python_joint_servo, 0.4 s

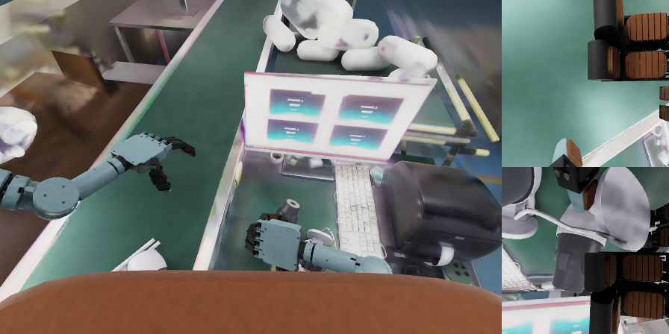R joints 96 -106 68 62 -106 39 -147, 329 -54 91, 56 -34 -76, -60 -80 -9, 59, tips -67 -72 107, -93 -150 119, -67 -156 116, -14 -81 61, 5 -91 52. L joints -153 -49 -147 -101 -123 -53 47, 473 249 216, -18 -4 -98, 97 -15 -17, 122, tips -79 56 118, -108 193 102, -83 204 99, -12 82 61, 8 91 52. Torso joints 191. Base. Camera 62 3 775, 62 2 -79, 1 -100 -1
right.servo_j([1.677, -1.852, 1.187, 1.080, -1.853, 0.677, -2.558])
right.gripper.move(0.059)
right.move_thumb(-0.067, -0.072, 0.107)
right.move_index(-0.093, -0.150, 0.119)
right.move_middle(-0.067, -0.156, 0.116)
right.move_ring(-0.014, -0.081, 0.061)
right.move_little(0.005, -0.091, 0.052)
left.servo_j([-2.674, -0.856, -2.567, -1.767, -2.150, -0.930, 0.820])
left.gripper.move(0.122)
left.move_thumb(-0.079, 0.056, 0.118)
left.move_index(-0.108, 0.193, 0.102)
left.move_middle(-0.083, 0.204, 0.099)
left.move_ring(-0.012, 0.082, 0.061)
left.move_little(0.008, 0.091, 0.052)
torso.move(0.191)
base.move(0.000, 0.000, 0.000)

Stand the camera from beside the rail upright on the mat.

right.servo_j([1.665, -1.855, 1.184, 1.080, -1.856, 0.673, -2.591])
right.gripper.move(0.021)
right.move_thumb(-0.067, -0.071, 0.108)
right.move_middle(-0.066, -0.155, 0.116)
right.move_ring(-0.014, -0.081, 0.062)
right.move_little(0.006, -0.092, 0.053)
left.gripper.move(0.124)
left.move_middle(-0.082, 0.203, 0.099)
